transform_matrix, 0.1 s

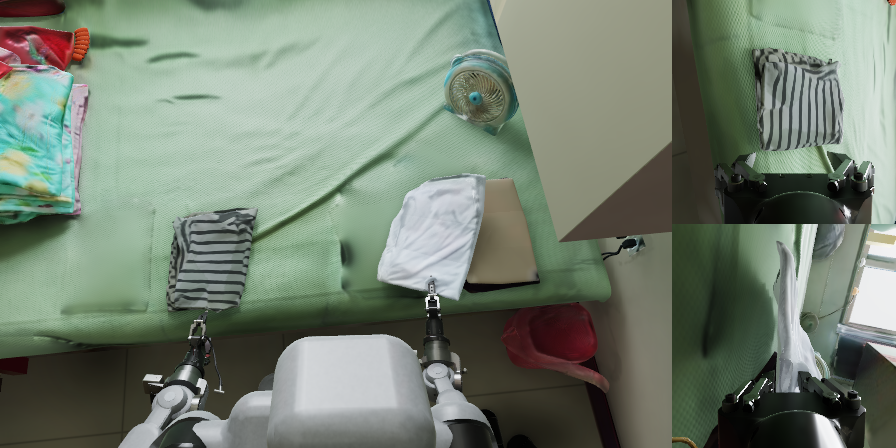R 428 -300 82, 98 -7 -17, 18 20 96, 26. L 302 323 150, 74 -2 -67, 67 -3 74, 87. Camera 24 -25 1504, 38 0 -92, -3 -100 -1
right matrix: 0.031 0.181 0.983 0.428 0.977 0.202 -0.068 -0.300 -0.210 0.963 -0.170 0.082; gripper: 0.026
left matrix: 0.038 0.667 0.744 0.302 0.999 -0.032 -0.023 0.323 0.009 0.744 -0.668 0.150; gripper: 0.087

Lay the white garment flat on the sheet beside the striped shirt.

right matrix: -0.029 0.165 0.986 0.435 0.987 0.162 0.002 -0.274 -0.160 0.973 -0.167 0.087; gripper: 0.000
left matrix: 0.038 0.667 0.744 0.302 0.999 -0.032 -0.023 0.324 0.009 0.744 -0.668 0.150
